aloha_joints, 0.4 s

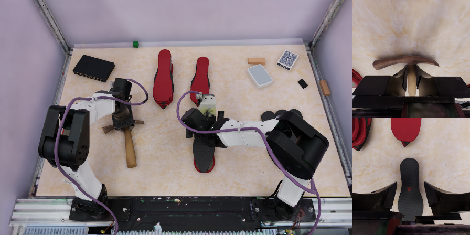R joints 52 101 54 -10 35 42, 296 -54 37, 71 0 -71, -1 -100 0, 84. L joints -12 101 57 -32 -6 -23, 312 246 16, 26 5 -97, 20 -98 0, 22. Camera -165 15 956, 49 3 -87, 1 -100 -3
[-0.212, 1.758, 1.000, -0.560, -0.111, -0.405, 0.25, 0.905, 1.767, 0.939, -0.174, 0.613, 0.731, 0.96]

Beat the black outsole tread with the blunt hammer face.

[-0.212, 1.729, 1.034, -0.620, -0.111, -0.406, 0.01, 0.902, 1.739, 0.965, -0.230, 0.607, 0.734, 0.99]
